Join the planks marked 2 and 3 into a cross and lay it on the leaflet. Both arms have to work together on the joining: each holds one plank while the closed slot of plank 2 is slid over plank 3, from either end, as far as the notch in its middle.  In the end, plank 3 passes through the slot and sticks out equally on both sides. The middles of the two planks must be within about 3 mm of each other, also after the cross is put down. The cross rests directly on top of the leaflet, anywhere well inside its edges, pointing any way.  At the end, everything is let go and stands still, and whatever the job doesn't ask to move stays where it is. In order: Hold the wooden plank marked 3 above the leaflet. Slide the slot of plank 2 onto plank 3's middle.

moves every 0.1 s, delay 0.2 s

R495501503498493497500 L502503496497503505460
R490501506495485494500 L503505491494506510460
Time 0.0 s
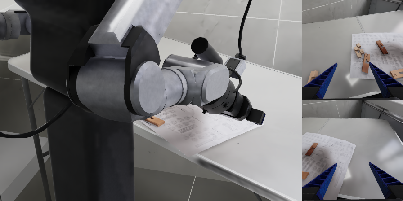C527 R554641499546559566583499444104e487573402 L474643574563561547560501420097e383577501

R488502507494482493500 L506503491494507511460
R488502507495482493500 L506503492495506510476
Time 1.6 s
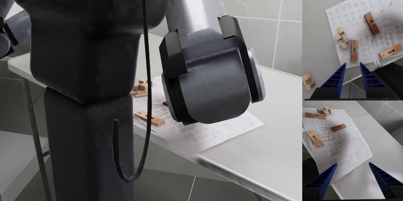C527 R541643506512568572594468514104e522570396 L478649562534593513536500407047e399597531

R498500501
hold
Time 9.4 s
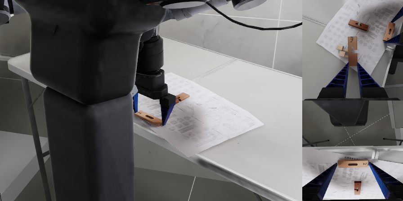C527 R500661529500600500427500568092e551557508 L484651577550585482466500406028e392584562

R500500500500500500490
R500500500500500500490
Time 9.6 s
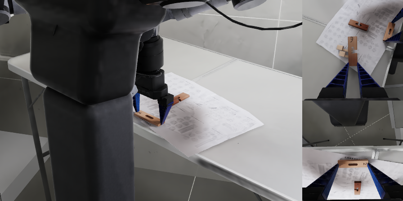C527 R500661529500600500427500568090e551557508 L484651577550585482466500406028e392584562

R500500500500500500490
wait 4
R502487500501504502490 L504500497500502500490
R503473499501508504490 L508500493500503500490
R505477500502513506490 L510501490500504500490
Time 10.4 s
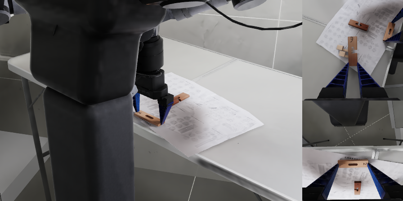C527 R500657529499600500430499571090e553555507 L485651577550585481465500406028e393584562

R505488499502516508490 L510501489500504500490
R506495497502517508490 L510501489500504500490
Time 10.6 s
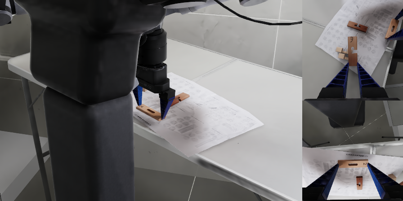C527 R501654529496600502436496576090e556554504 L486651575550585480463500407028e394585563

R506496498502517508490 L509501490500503501490
R506496498502517509490 L509500490500503501490
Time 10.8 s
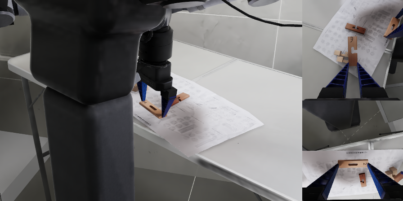C527 R503653528489599505449490586090e562554499 L489651573549585479461500408028e396586563

R507496499503517509490 L510500490500504500490
R506497498503517508490 L510501489500504500490
